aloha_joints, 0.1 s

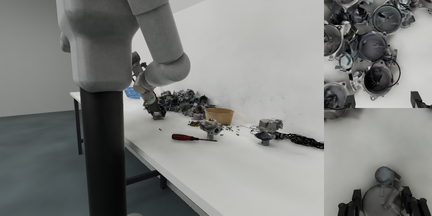R joints 30 -9 -86 -66 60 23 -45, 342 261 25, 56 46 -69, 63 -78 0, 54. L joints 18 64 -2 -103 -64 50 2, 396 419 94, 49 -7 -87, -16 -99 0, 72. Camera -156 -636 259, 49 85 -19, 86 -50 0
[0.307, 1.116, -0.033, -1.800, -1.123, 0.877, 0.042, 1.00, 0.523, -0.165, -1.496, -1.158, 1.047, 0.400, -0.786, 0.74]

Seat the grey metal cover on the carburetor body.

[0.307, 1.116, -0.033, -1.800, -1.123, 0.877, 0.042, 1.00, 0.525, -0.163, -1.493, -1.159, 1.048, 0.403, -0.783, 0.50]
